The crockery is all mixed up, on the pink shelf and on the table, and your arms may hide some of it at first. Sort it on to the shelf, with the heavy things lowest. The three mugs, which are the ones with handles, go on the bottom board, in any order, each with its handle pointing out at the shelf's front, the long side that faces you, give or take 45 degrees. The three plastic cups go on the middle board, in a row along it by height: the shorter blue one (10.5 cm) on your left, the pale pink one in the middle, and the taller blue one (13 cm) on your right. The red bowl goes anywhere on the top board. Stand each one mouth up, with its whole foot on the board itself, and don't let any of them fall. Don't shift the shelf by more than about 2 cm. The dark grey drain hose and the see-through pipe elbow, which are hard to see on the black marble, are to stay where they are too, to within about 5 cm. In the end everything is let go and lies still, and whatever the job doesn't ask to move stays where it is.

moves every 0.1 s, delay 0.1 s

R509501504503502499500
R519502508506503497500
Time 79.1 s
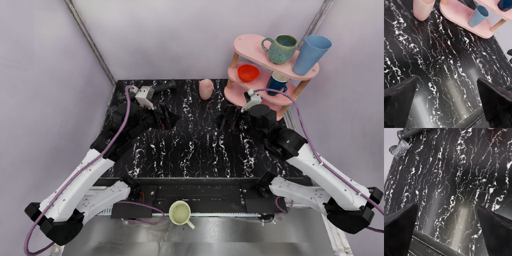C559 R532640349452540578584547527088 L481632351556530577580458458088

R531504514510506495500
R539502520513507494500
R535498520514506494500
R534497521515505493500
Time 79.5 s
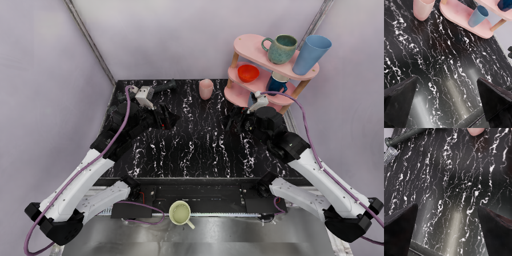C559 R542644353460538584588542523088 L481632351556530577580458458088

R533496522516505492500
R536497523516506492500
R537496525517506492500
R537493526517506492500
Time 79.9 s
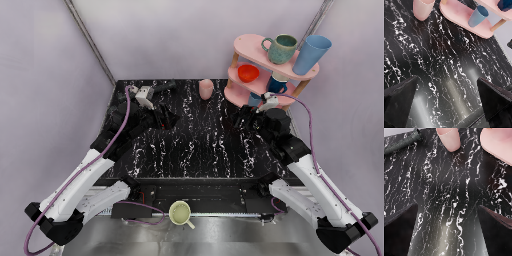C559 R554646359472532591593534517088 L481632351556530577580458458088

R536493526518506491500
R535491526518506491500
R535491526518506491500
R535489526518507491500
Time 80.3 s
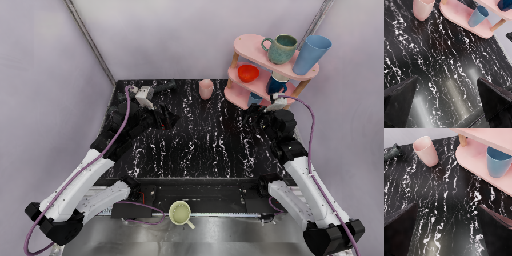C559 R568649367484523596596526510088 L481632351556530577580458458088

R537488525518508490500
R537488524518508489500
R536490522516508489500
R538489519517509488500
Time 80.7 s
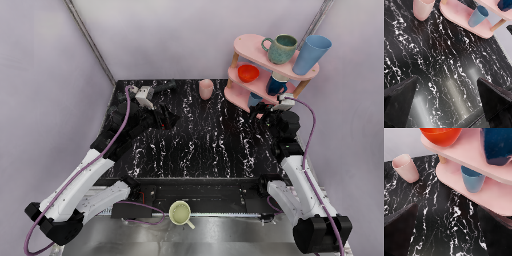C559 R580650373496513599598518502088 L481632351556530577580458458088

R539487516518510487500
R534485512517508489500
R532483511517508489500
R529482510516507489500
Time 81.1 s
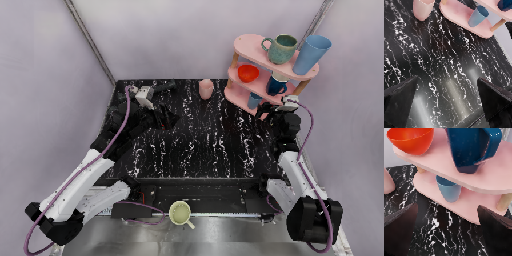C559 R591653378507506600599510493088 L481632351556530577580458458088

R523484508514506490500
R516485511511504492500
R510483513509502493500
R509484513508501495500
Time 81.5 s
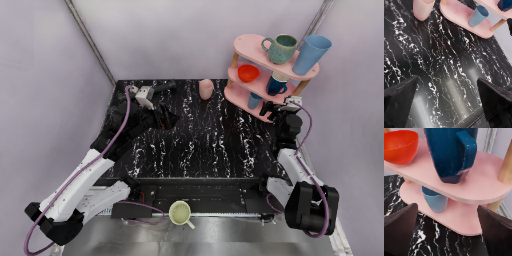C559 R599653382513497599599505487088 L481632351556530577580458458088

R508484513507501496500
R507479512508501496500
R504477512508500496500
R504476512508500496500
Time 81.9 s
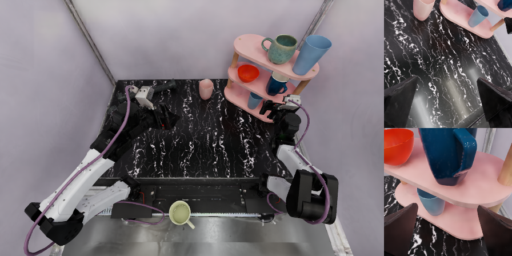C559 R600655385514497599599504486088 L481632351556530577580458458088

R504477512507500496500
R504479512506500497500
R503480510506500497500
R502481507506500497500
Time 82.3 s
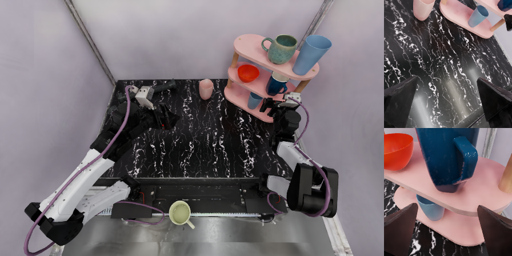C559 R601654388514496599599503486088 L481632351556530577580458458088

R502482504506500497500
R502482503506500497500
R502482503505500497500
R502483503505500497500
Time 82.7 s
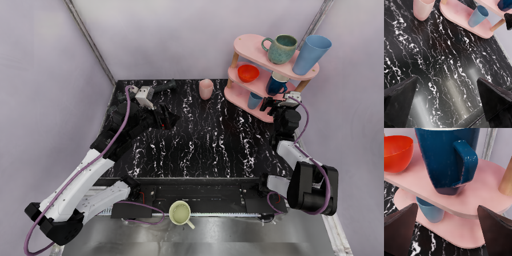C559 R601653388514495599599503486088 L481632351556530577580458458088

R502485503504500497500
R501490502503500498500
R501496501
hold
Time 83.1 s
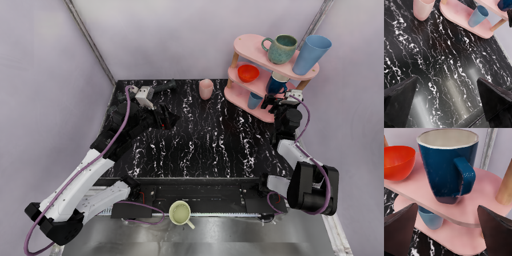C559 R601649389514490599599502486088 L481632351556530577580458458088

hold
hold
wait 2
R501502507
R503502515
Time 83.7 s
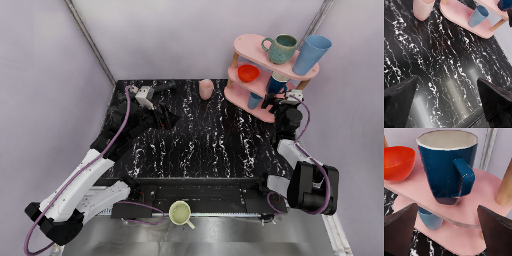C559 R602649389514490599599501486088 L481632351556530577580458458088

R505503522
R505501524
R505499524
R505496523
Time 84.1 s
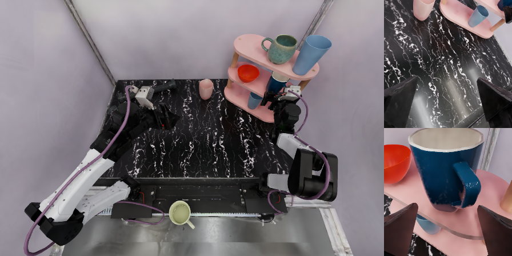C559 R603651396514493599599501486088 L481632351556530577580458458088

R503496516503500500500
R503496514
R502496512
R503496513
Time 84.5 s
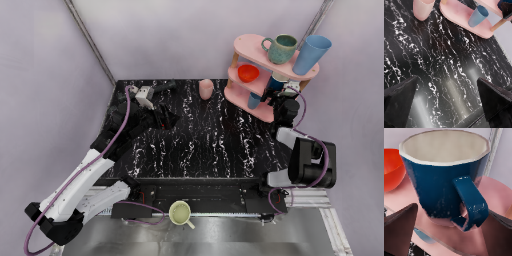C559 R604651402514492599599501486088 L481632351556530577580458458088

R502498509
R501499503
hold
R500498499
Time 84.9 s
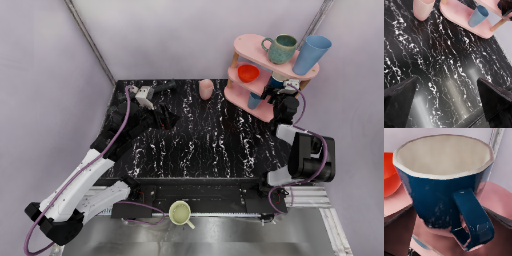C559 R605651405514491599599501486088 L481632351556530577580458458088

hold
hold
hold
hold
hold
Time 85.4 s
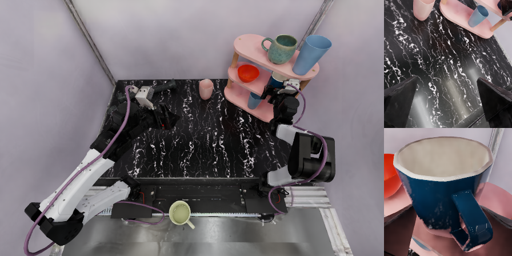C559 R605650405514490599599501486088 L481632351556530577580458458088

R499500499500500500465
R499501499500500500465
R499501499500500500474
R500501499500500500478
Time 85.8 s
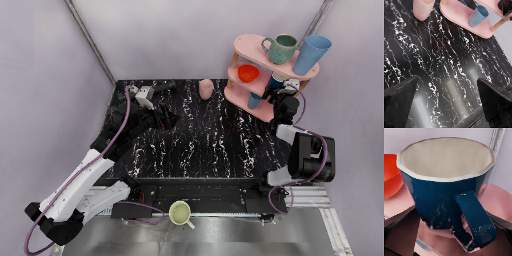C559 R604650405513490599599501487075 L481632351556530577580458458088

R500501499500501500478
R500501499500501500478
R500493499
R500485499
R500485499
R500486500
R500486500
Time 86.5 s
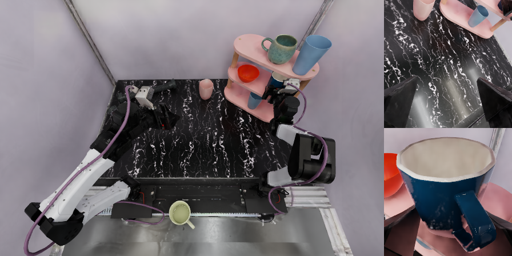C559 R604650405513492599599501487075 L481632351556530577580458458088

R500486501
R500486501
R500486501
R500486501
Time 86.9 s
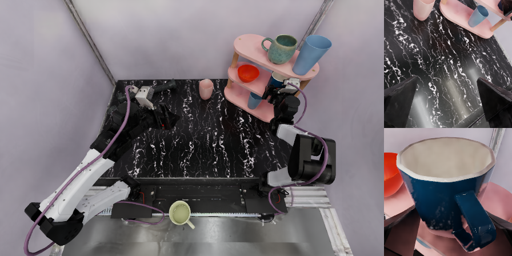C559 R604650405513493599599502487075 L481632351556530577580458458088

R500486500503500499490
R501487500504500499490
R501487500504500499490
R500488500504500499490
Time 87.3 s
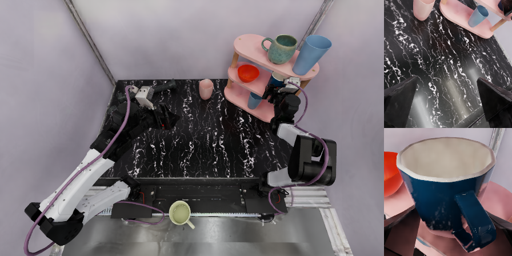C559 R604650405513494599599502487075 L481632351556530577580458458088

R500487501504500499490
R500488500504500499490
R500489500504500499490
R500492500503500499490
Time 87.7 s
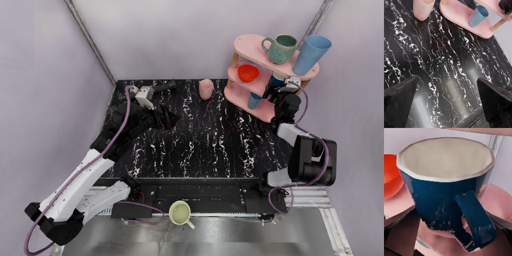C559 R604649405514493599599502487075 L481632351556530577580458458088

R499494500
R500496500
R500496500
R500497500
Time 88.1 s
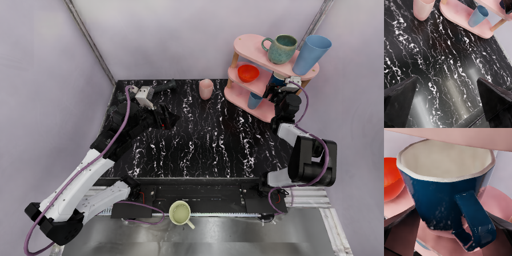C559 R604647405514492599599501486075 L481632351556530577580458458088

hold
hold
hold
hold
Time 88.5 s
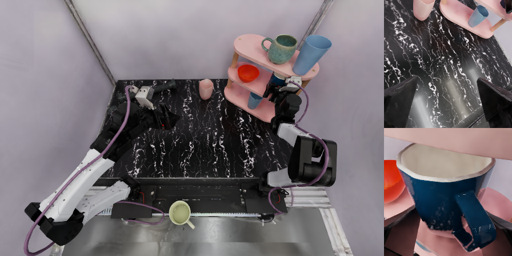C559 R605647405514490599599501486075 L481632351556530577580458458088

R492501493500501500490
R483501486500503500490
R472501478500505501490
R464507471498505501490
R474516477495505501490
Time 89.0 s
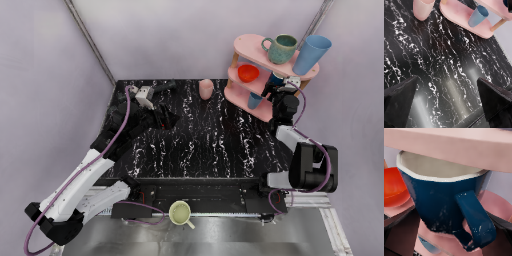C559 R599642401516486598599502484075 L481632351556530577580458458088

R478520477494507501490
R478520476494508501490
R480521479494507501490
R478522480494506500490
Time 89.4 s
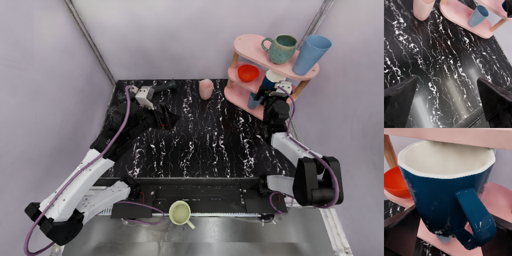C559 R590641394520485597598502480075 L481632351556530577580458458088

R481523482494507500490
R474527490494507500490
R467529498494505499490
R466532509494505499490
